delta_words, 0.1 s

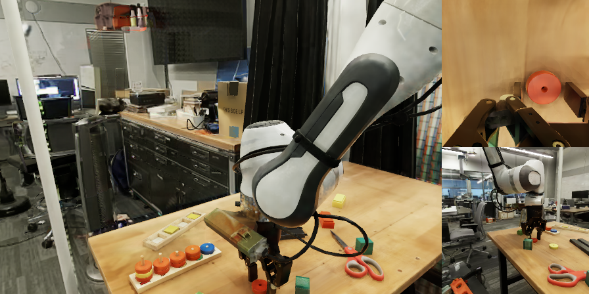R 75 436 531, 0 100 0, -58 0 81, 48. Camera 447, -1 25 97, 100 2 0

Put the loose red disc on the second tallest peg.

R left 3 up 3 near 2 tipaway 0 open 1
